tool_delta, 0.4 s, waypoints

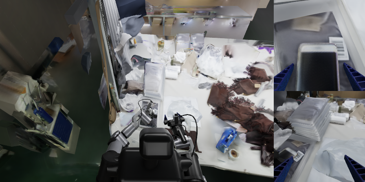R 266 1166 564, -14 26 96, 99 -3 15, 103. L 93 1314 656, 26 79 56, 92 -1 -40, 102. Camera 1356, -2 82 57, 100 3 0

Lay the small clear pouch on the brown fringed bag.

L517492453500500500501
